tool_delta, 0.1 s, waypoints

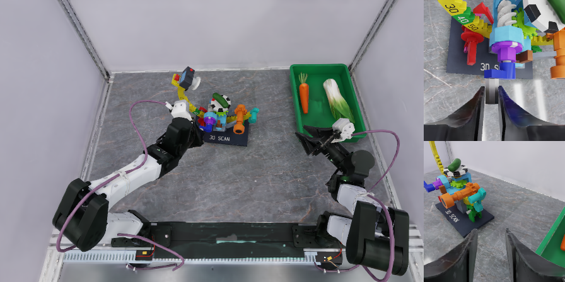R 262 746 441, -63 -15 76, 77 0 64, 33. L -78 806 478, 28 48 83, 92 -39 -9, 15. Camera 948, -4 88 48, 100 4 0

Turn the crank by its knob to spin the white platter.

R500500500500500500499 L515519494488504493485
